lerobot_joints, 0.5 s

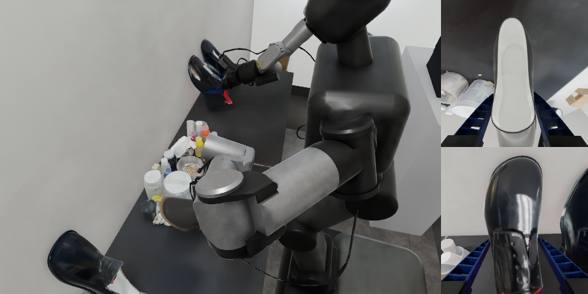R joints -36 -84 73 -99 39 29 44, 498 -418 132, 88 0 -47, 0 -100 0, 102. L joints -77 74 -90 -133 -121 -70 -17, 303 217 114, 19 7 -98, -38 93 0, 71. Camera 122 687 922, 20 -67 -71, -96 -29 0
{"right_j1.pos": -36.3, "right_j2.pos": -84.4, "right_j3.pos": 73.1, "right_j4.pos": -98.6, "right_j5.pos": 39.5, "right_j6.pos": 29.3, "right_j7.pos": 43.8, "right_grip.pos": 100, "left_j1.pos": -76.8, "left_j2.pos": 73.6, "left_j3.pos": -90.0, "left_j4.pos": -132.6, "left_j5.pos": -121.1, "left_j6.pos": -69.7, "left_j7.pos": -17.5, "left_grip.pos": 69}

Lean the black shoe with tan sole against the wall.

{"right_j1.pos": -34.7, "right_j2.pos": -90.7, "right_j3.pos": 73.4, "right_j4.pos": -107.1, "right_j5.pos": 38.6, "right_j6.pos": 32.2, "right_j7.pos": 43.9, "right_grip.pos": 100, "left_j1.pos": -76.4, "left_j2.pos": 80.4, "left_j3.pos": -92.1, "left_j4.pos": -131.4, "left_j5.pos": -132.0, "left_j6.pos": -65.3, "left_j7.pos": -9.5, "left_grip.pos": 29}
